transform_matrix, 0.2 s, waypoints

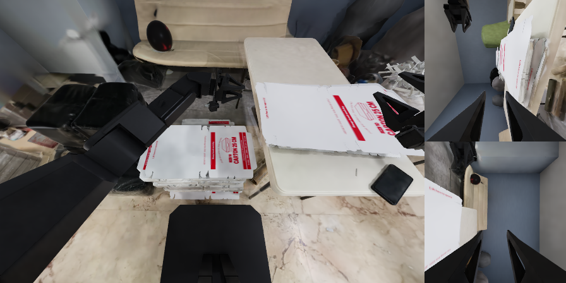R 445 -333 353, 90 43 -1, 0 1 100, 43. L 615 -76 200, -12 -99 -7, 1 7 -100, 35. Base. Camera 217 26 529, 50 0 -87, 0 -100 1
right matrix: -0.427 0.003 0.904 0.445 0.904 0.011 0.427 -0.333 -0.008 1.000 -0.007 0.353; gripper: 0.043
left matrix: -0.993 0.011 -0.116 0.615 0.116 0.068 -0.991 -0.076 -0.003 -0.998 -0.069 0.200; gripper: 0.035
base: 0.000 0.000 0.000

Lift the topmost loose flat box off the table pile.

right matrix: -0.427 0.003 0.904 0.445 0.904 0.011 0.427 -0.333 -0.008 1.000 -0.007 0.347
left matrix: -0.993 0.011 -0.116 0.615 0.116 0.068 -0.991 -0.076 -0.003 -0.998 -0.069 0.194; gripper: 0.036
